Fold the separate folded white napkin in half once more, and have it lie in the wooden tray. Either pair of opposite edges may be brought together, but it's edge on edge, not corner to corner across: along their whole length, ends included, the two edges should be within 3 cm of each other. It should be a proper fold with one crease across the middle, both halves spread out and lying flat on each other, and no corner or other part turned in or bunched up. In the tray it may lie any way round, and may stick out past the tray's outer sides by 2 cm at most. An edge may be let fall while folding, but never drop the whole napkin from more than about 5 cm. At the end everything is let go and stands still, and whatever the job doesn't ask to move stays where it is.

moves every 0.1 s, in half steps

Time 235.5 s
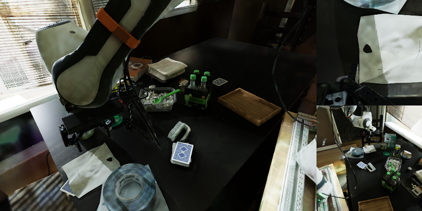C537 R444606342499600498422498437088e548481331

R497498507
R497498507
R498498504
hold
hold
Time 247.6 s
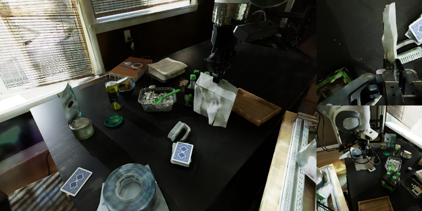C537 R546572377499600498417498444009e633451316

R594500521
R603504529
R584502521
R580504526
R581506533
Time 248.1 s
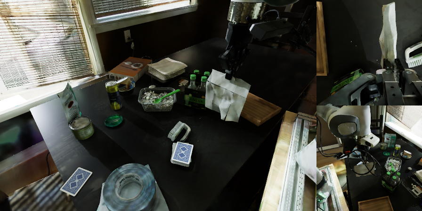C537 R558573383498600498417498444009e638453312

R591508543504500495492
R573506533
R571508537
R569512544
R575514556
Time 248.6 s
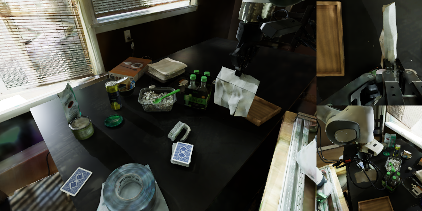C537 R570574392499600498416498445009e638453311

R560512548
R560514553
R563516560504498495492
R572518569504498495492
R560514555504498495492
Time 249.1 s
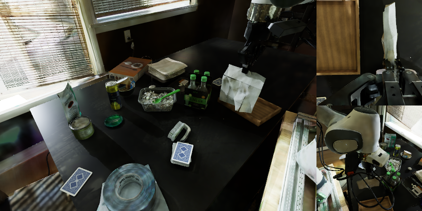C537 R580576401497600498416497446009e636452314

R563516556503498493492
R567518558503498493492
R576520564503498493492e479492535
R564516550503498493492e484494529
R565516549503498493492
